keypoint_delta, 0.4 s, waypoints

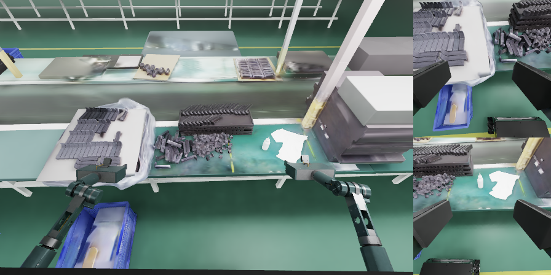R 407 734 494, -1 65 76, 100 1 1, 80. L -403 756 487, 0 68 73, 100 3 -3, 80. Base. Camera 1003, 1 75 66, 100 -1 0

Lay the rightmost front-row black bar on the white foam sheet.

R501500500499500500499500500 L500500500 B520499498
